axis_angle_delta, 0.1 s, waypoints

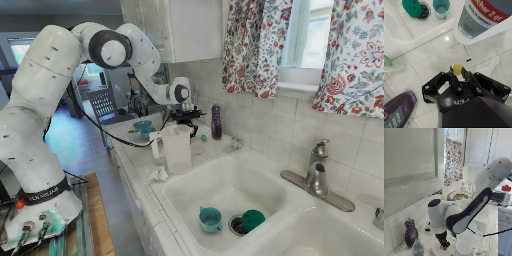R 600 134 61, -8 -16 -98, -89 46 0, 29. Camera 171 -684 532, 46 80 -39, 85 -52 -8

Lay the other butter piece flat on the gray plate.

position: -1.4 2.3 0.5; rotation: 0.80 -0.13 -0.59 0.3; gripper: 2.9
